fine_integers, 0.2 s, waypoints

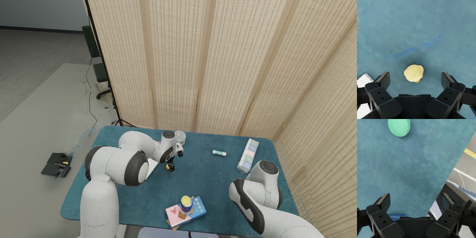R 298 -336 195, 0 -1 -100, -91 -42 0, 85. L 554 76 39, 0 0 -100, -90 -44 0, 85. Camera -74 9 1126, 70 2 -71, 6 -100 3
29801,-33585,19481,26482,-16854,86,8491,55353,7612,3872,-26618,16594,-19,8485

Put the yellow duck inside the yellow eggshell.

29796,-33605,19481,26490,-16834,108,8500,55353,7612,3872,-26618,16594,-19,4500
